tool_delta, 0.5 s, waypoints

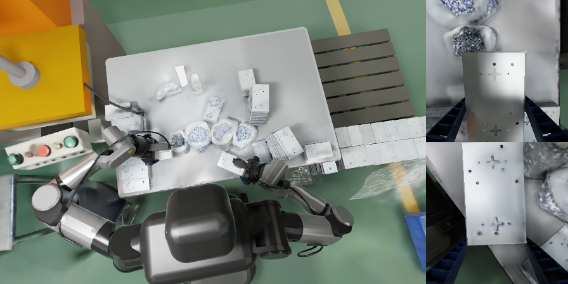R 151 1124 49, -27 95 13, 42 0 91, 80. L -281 1048 130, 26 97 3, 9 0 -100, 80. Camera 1184, -1 99 17, 100 1 0

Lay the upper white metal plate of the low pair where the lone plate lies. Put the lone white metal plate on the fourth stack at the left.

R538492521510500464458 L416452480501500497459
